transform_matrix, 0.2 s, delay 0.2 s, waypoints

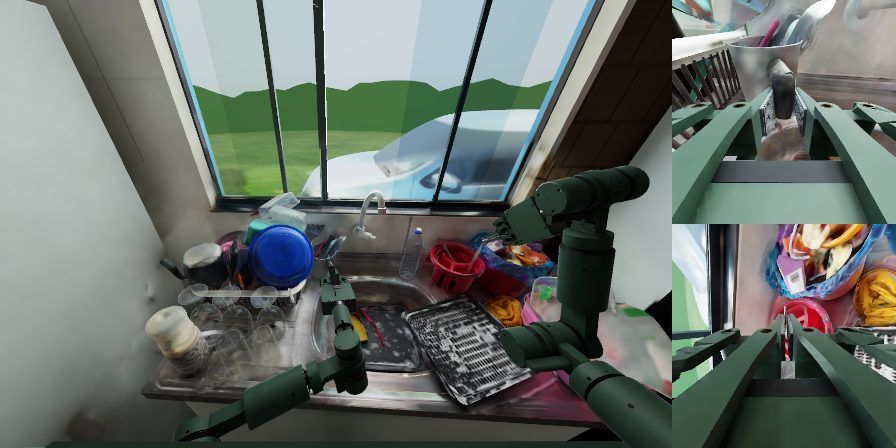R 639 -484 247, 64 -11 -76, -77 -20 -61, 2. L 668 16 69, 93 11 -35, 12 -99 0, 23. Base. Camera 104 0 631, 85 0 -53, 0 -100 0
right matrix: 0.082 -0.766 0.638 0.639 -0.975 -0.195 -0.110 -0.484 0.209 -0.613 -0.762 0.247; gripper: 0.002
left matrix: 0.342 0.121 0.932 0.668 0.046 -0.993 0.112 0.016 0.939 0.004 -0.345 0.069; gripper: 0.023
base: 0.000 0.000 0.000

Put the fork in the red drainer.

right matrix: 0.075 -0.741 0.667 0.641 -0.974 -0.198 -0.110 -0.482 0.214 -0.641 -0.737 0.237; gripper: 0.000
left matrix: 0.344 0.119 0.931 0.668 0.042 -0.993 0.111 0.016 0.938 0.001 -0.346 0.069; gripper: 0.018
